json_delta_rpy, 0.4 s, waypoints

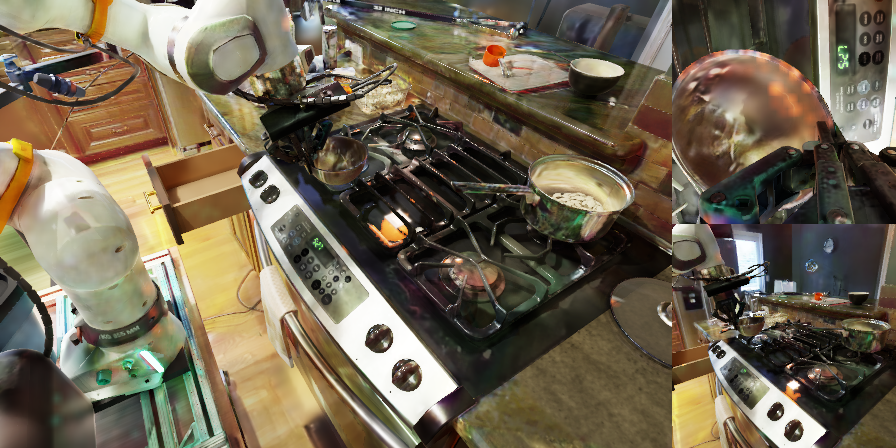R 379 59 372, 24 -1 -97, -97 5 -24, 4. Camera 128 -516 802, 35 65 -68, 88 -47 0

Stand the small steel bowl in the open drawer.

{"arm": {"position": {"x": -40.8, "y": 167.2, "z": -5.2}, "rotation": {"roll": 1.0, "pitch": 1.0, "yaw": 16.8}, "grip": 0.00}}
